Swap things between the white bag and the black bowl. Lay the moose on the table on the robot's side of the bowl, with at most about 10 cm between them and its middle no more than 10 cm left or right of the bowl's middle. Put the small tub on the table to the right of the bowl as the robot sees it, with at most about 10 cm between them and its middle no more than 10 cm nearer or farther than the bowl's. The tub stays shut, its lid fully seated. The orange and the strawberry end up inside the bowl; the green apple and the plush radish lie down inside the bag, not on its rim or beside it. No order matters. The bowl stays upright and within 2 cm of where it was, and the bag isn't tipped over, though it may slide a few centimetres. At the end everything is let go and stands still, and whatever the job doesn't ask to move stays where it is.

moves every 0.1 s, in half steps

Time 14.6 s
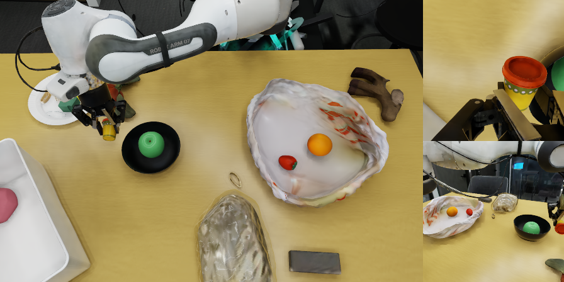C562 R430678352503597476599500512038e538612415

hold
hold
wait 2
R471508509497502508490
R444516519492502517490
R434522522490502521490
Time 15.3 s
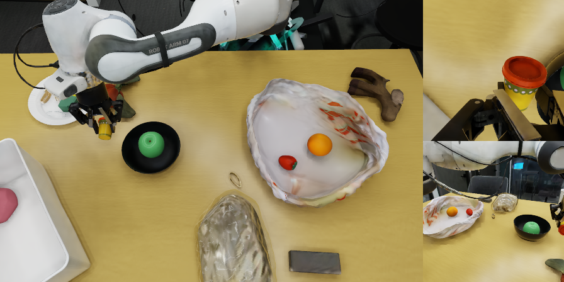C562 R425679353498597474599505510038e538613415

R440548519487502524490
R451566514487502526490
R468566506491500523490
R493566495496496519490e528540495
R516556478500492514490e530532494
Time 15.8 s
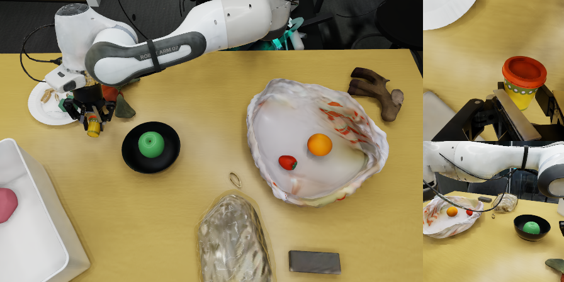C562 R414689360486594470599516503038e538617414

R530546464499490510490
R534530460497488506490
R534524460497488506490
R532522462499488506490
R530522464499490506490
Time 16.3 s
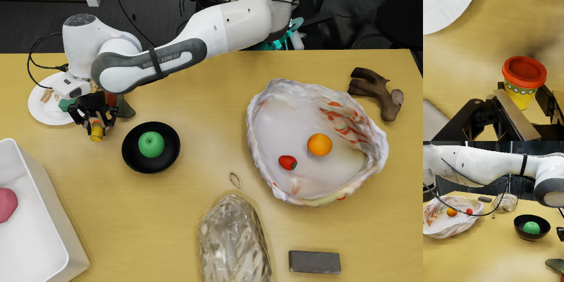C562 R414694360485594469599517503038e538618414

R528524466499490506490
R526520467499490506490
R527522469501490506490e522516497
R525522469501490506490e520516498
R523516469501490506490
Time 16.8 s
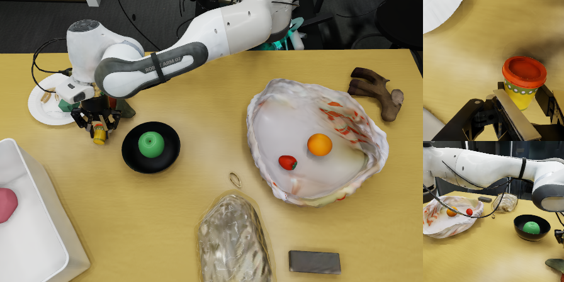C562 R415698359485594469598517504038e538619414

R521510471501492506490
R517504476501492506490
R516504478500492504490
R516504478500492504490
R516504478500492504490
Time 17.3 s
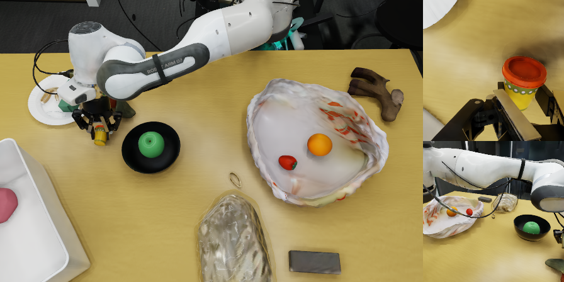C562 R416698358485594469598518505038e539619414

R516504478500492504490
R516504478500494504490
R518504480500494504490
R518504480
R520504482
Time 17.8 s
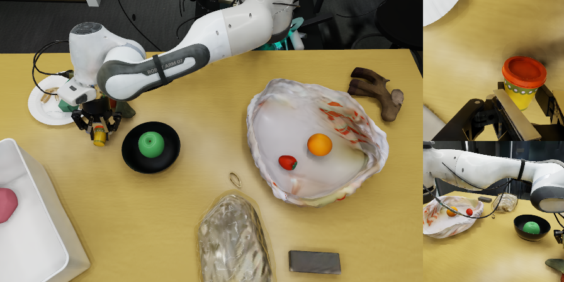C562 R415698357484593468598519507037e539620414

R520504484
R519504488
R513504494
R506504499
R500504504
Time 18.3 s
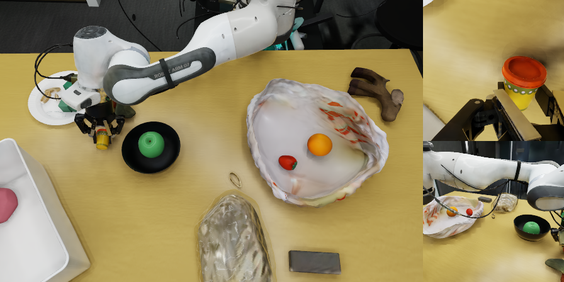C562 R418698355483593468597521509037e541621414

R501504506
R501504506
R501504506
R501504506
R501504506
R500504504
R500504504
R500504504
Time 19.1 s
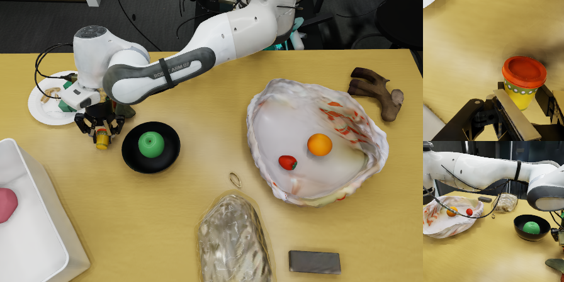C562 R418698355483593468598521508037e541621414

R500504504500500498517
R500504504500500498517
R500504504500500498517
R498498500500500500512
R497486492
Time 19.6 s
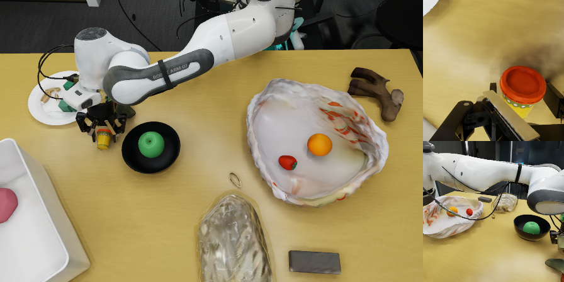C562 R418701357484594469598519507055e541622414

R499480488
R499480488
R499482488
R501486492
R504492496
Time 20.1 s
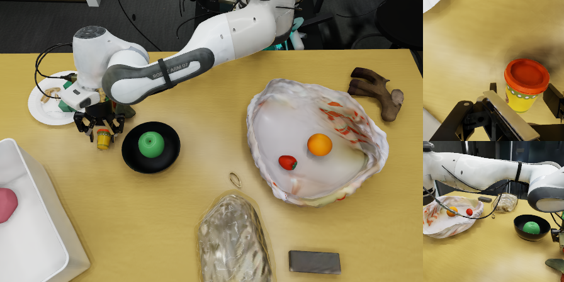C562 R417699356483593469598520508055e541621414

R504498498
R504500500
R516456512
R527414527
R556390528507496495500
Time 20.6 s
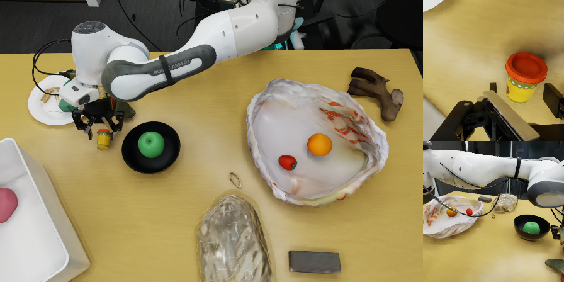C562 R418693356483593469597521509055e543619414

R583384524515490492500
R600410510521486489530
R605436500527484489530
R577468501521488491528
R570480498523488493519
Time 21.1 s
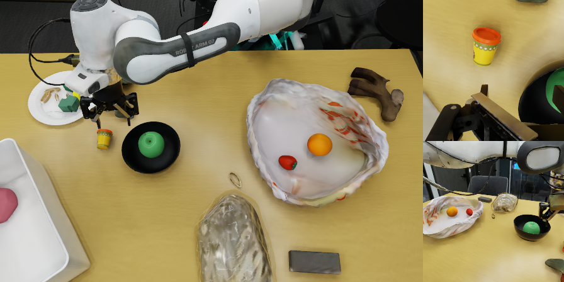C562 R434677356490597479597514520077e551610416

R570484496527486491511
R550488496523490493500
R551482490521490493500
R549480488519492494500
R551480490519492494500
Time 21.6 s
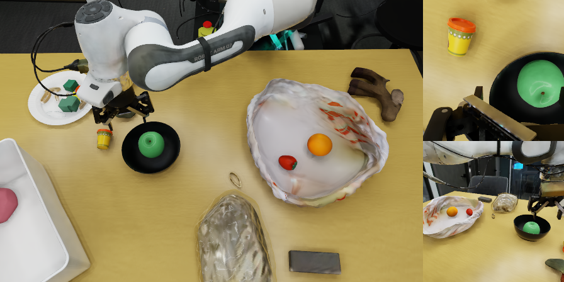C562 R445675354496599490595507530084e554609417

R541482491515494494500
R535484492511494495500
R530488494510496497500
R526488497510498497500
R524490499510498497500e500484504
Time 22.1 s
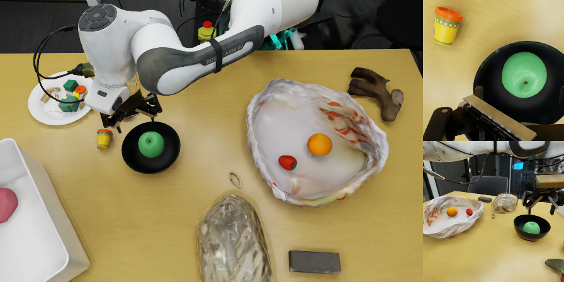C562 R451672352498600496594503534084e555608417

R524490497508498497500e498484504
R520492498506500497500
R522494495505500495500
R522494497505500495500
R520496498505500495500
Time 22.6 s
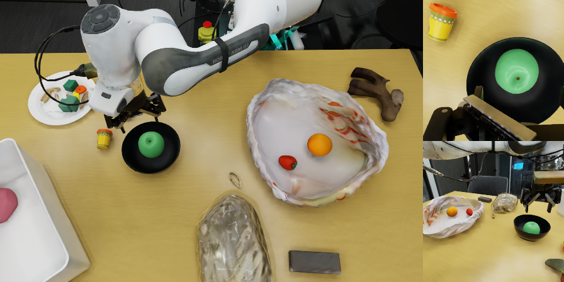C562 R454671351499600499593502536084e555607417

R514498498
R510500499
R508500499
R506502501
R506502501
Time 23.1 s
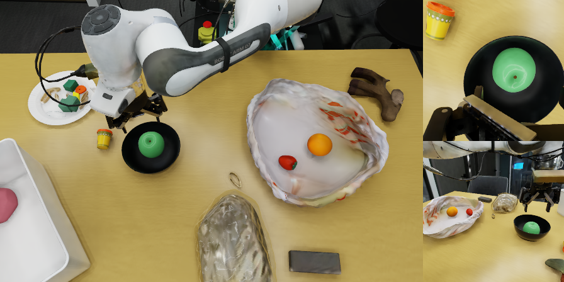C562 R455671351499600500593501536084e555606418

R506502499
R504502498
hold
hold
hold
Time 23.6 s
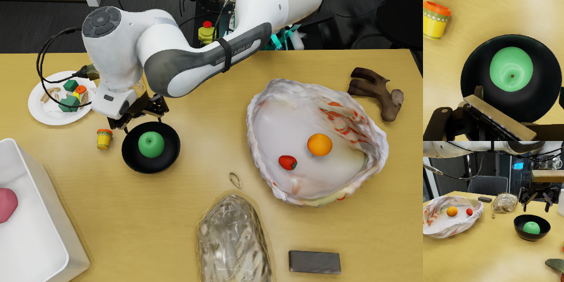C562 R456671351500600500593500536084e555606418

hold
R496500500
R496500500
hold
hold
hold
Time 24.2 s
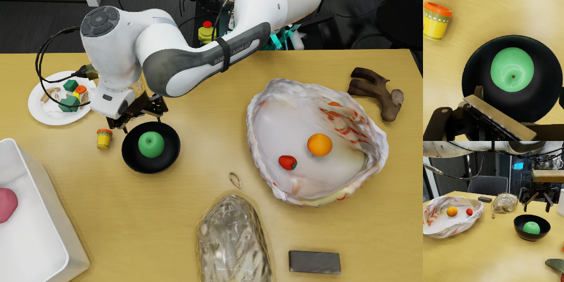C562 R455671351500600500593499536084e555606418

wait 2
R502526500
R504552500
R504572500
R500582498
R492582499497500506500
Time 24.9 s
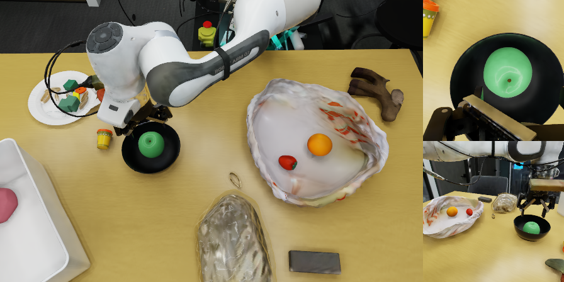C562 R458679351504600502593496536084e554607417

R486578502497502508500
R484556502497502508500
R482550502497500508500
R482544502495500509500
R482536500495500509500
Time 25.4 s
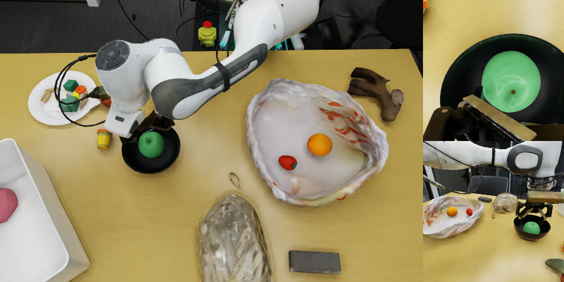C562 R458688351504600502593496536084e555611416

R482536502495500509500
R482534502497500508500
R482534502497500508500
R482528504497500508500
R482526502495500509500
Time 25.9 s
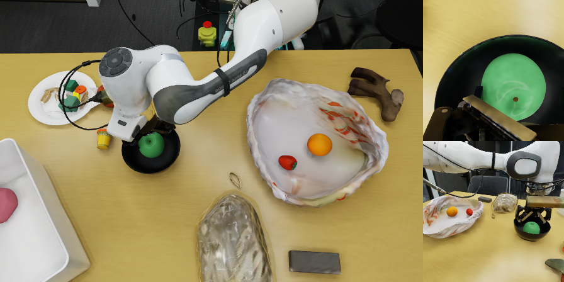C562 R459692351503600503593496536084e555613416

R482526502495500509500
R482524502495500509500
R482524504495500509500
R480522504497500508500
R482520504497500508500e508514499
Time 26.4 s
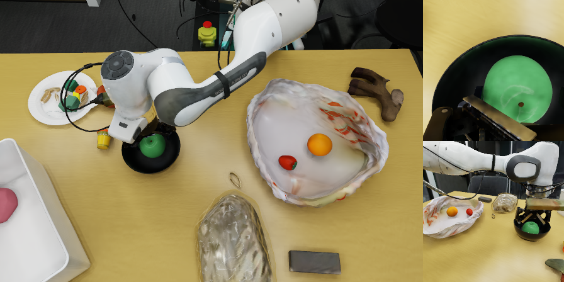C562 R458694351503600502593496536084e555614416

R482516504497500508500
R482512504497500506500
R483510506497500506500
R483506506497500506500
R487506506497500506500
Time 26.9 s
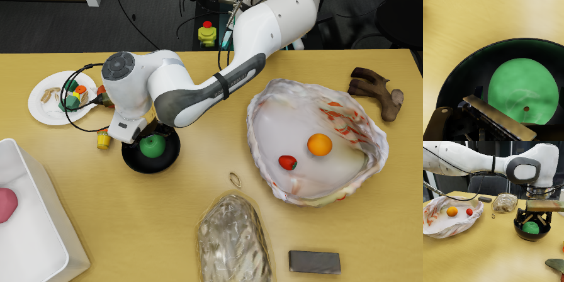C562 R457695351501600501594498535084e555614416

R492506503
R498506502
R502504500
R504502500
hold
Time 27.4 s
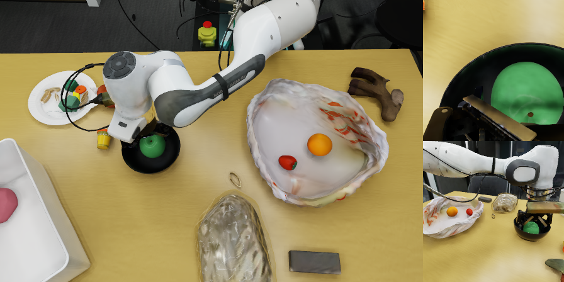C562 R456697351500600500593500536084e556615416

hold
R498496502
R496496502
R496496502
hold
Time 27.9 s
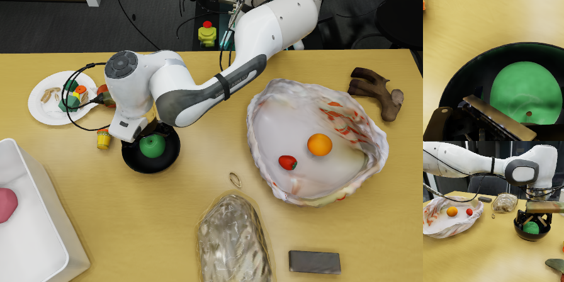C562 R456696351499600500593501536084e556615416

hold
hold
hold
R502500500500498498460
R502500500500498498460
R502500500500500498460
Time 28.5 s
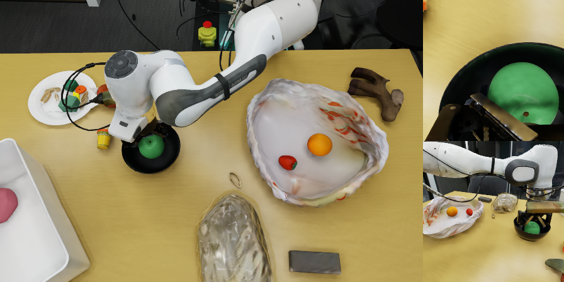C562 R456696351499600500593501536072e557615416

R502500500502500498460
R502502502502500498460
R502502502502500498460
R502502500502500498460
hold
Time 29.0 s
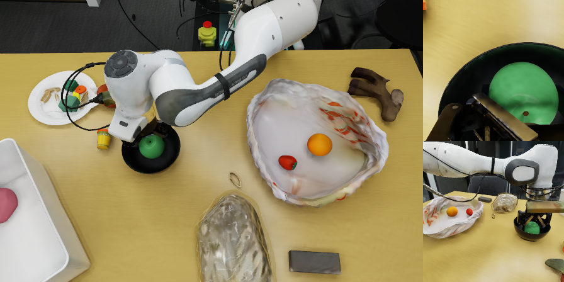C562 R456696351500600500593500536071e556615416

hold
hold
hold
R506458501
R512412503
R537388510
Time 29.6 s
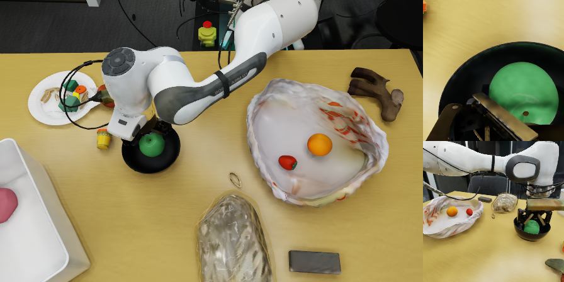C562 R457692352500600501593499537071e557614416

R564378517498498502490
R591398521496496500490
R606424530
R597448535498498498490
R593464541498496498490
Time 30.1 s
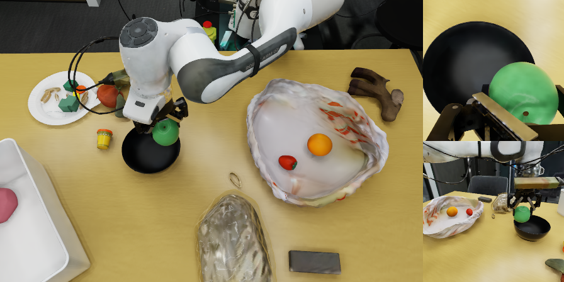C562 R471676352499600501592500540071e569608421

R590472546
R582476545498496498490
R586476546500494498490e577452557
R590478548500494498490e578450563
R584480544498494498490
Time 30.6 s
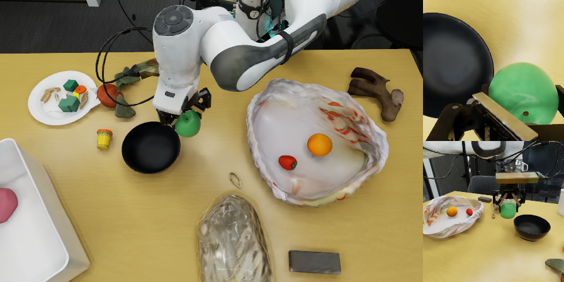C562 R486673357499600502590500543071e582605428

R588482544496494498490
R588484544496494498490
R580488543498494500490
R582488545498494500490
R584490546498494500490
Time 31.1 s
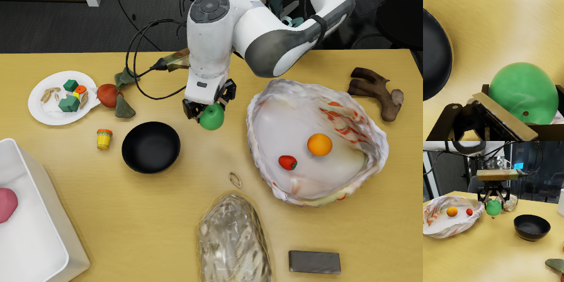C562 R502671361500600501588499548071e594602438

R576490543498494500490
R580490547e554462580
R582490547498496500490e552462584
R576492545498496500490
R580490543
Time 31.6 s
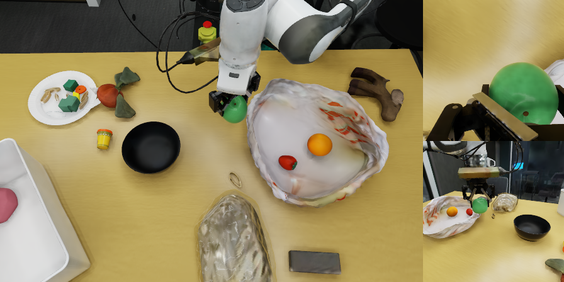C562 R518669366500600501585499553071e604601449

R582492545498496500490
R573492542
R576494545500498500490
R578494547500498502490e533468589
R570494546e526470584
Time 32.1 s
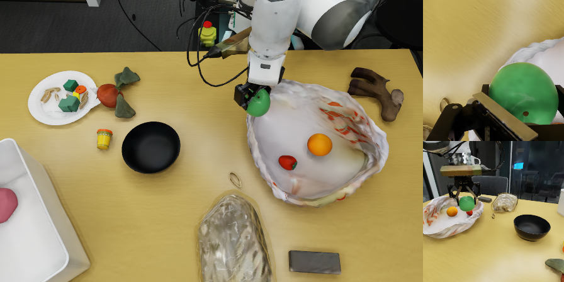C562 R534667370500600501582500557071e611600461

R570494544500498502490
R561496541
R551496536
R536498534500502500490
R526500531
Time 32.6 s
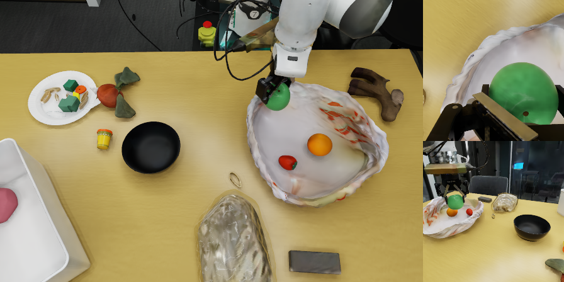C562 R547665373500600500581500559071e615599472

R518500530
R515500528500502500490
R513500527
R513500527
R507502525
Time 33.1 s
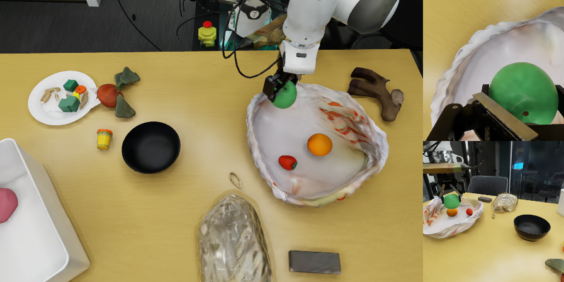C562 R551665375500600500580500560071e616599476

R507502525
R507502525
R505502526
R501502524e499480526
R497504525e497482523
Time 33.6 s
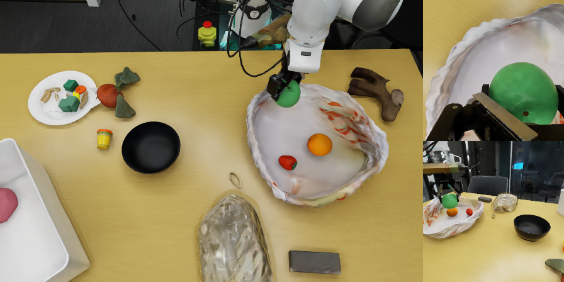C562 R553665375500600500580500560071e616599478

R495504523
R492504521
R492504519
R494502515
R497502508
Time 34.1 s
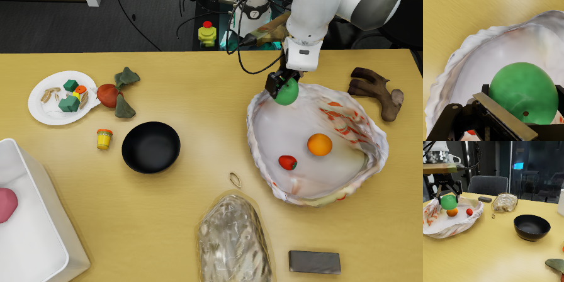C562 R553665378499600501581500559071e616598479

hold
hold
hold
hold
Re491476505
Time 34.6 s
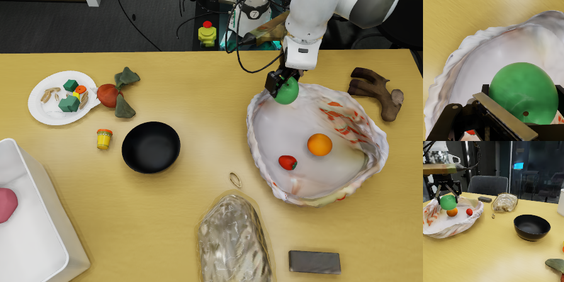C562 R553665378500600500581500558071e615595480

Re479452511
Re466428516
R508504501e454410520
R510504501e446402518
R508504501e438400517
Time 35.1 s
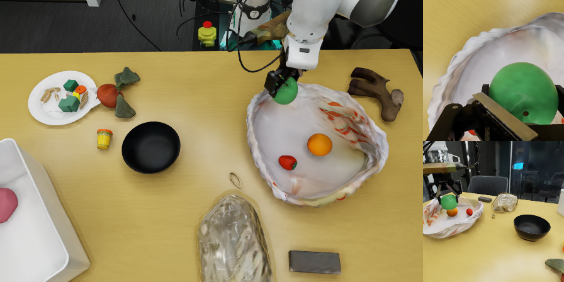C562 R552665378498600500581501559071e610584483

R506502501e433404514
Re431410512
Re429418510
Re429424510
Re428432508
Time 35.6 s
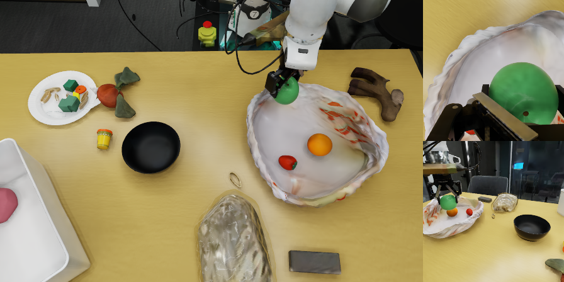C562 R553665378501600500581499559071e597568485

Re427438509
R496498498e424442507
R496496498e420444507
R494496501e416446506
R496496500e412448504
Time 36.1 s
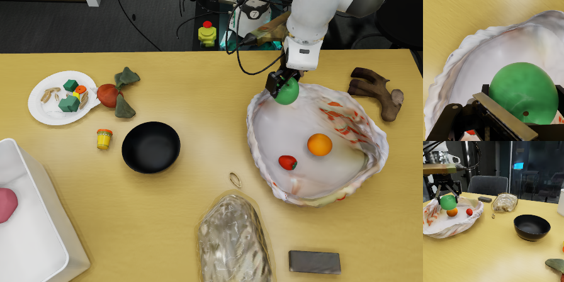C562 R553665378500600500581500559071e583557486

Re407452501
Re405456499
Re403462497
Re403466495
Re403472495
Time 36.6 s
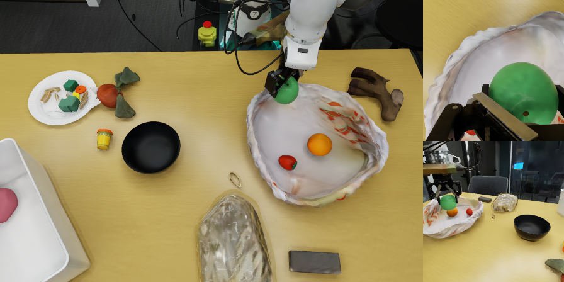C562 R553665378501600500581499559071e566550486

Re403476493
Re403482493
hold
hold
R496496498
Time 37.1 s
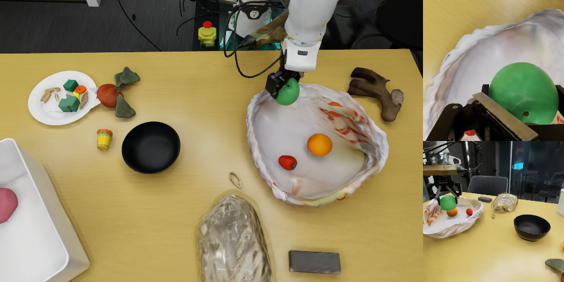C562 R554666378502600501581498558071e551547484

R494490499
R492490499
R494490499
R494492501
R494492501
